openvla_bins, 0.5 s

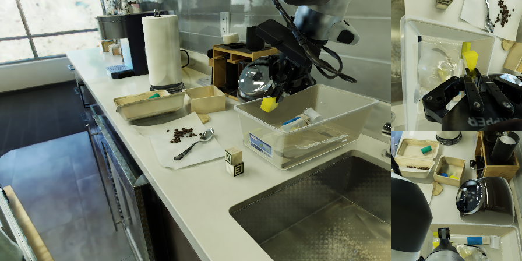R 206 -87 655, -19 70 69, -55 -65 52, 13. Camera 377, -6 -89 -45

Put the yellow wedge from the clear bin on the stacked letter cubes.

84 169 87 105 171 110 1
